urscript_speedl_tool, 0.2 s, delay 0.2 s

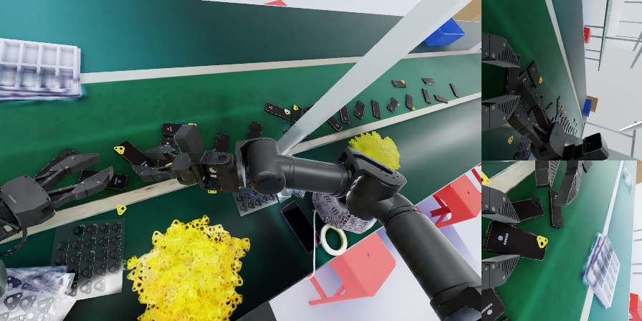R -49 630 263, -77 61 21, 38 16 91, 50. L -133 581 220, 66 24 71, 75 -22 -63, 45. Camera 691, 31 85 42, 94 -34 0

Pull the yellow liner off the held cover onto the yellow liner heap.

speedl(in_tool([0.002, -0.002, -0.020, 0.17, -0.02, -0.08]), a=5) # right
rq_move(236) # right
speedl(in_tool([-0.001, 0.001, 0.003, 0.00, 0.00, 0.00]), a=5) # left
rq_move(153) # left
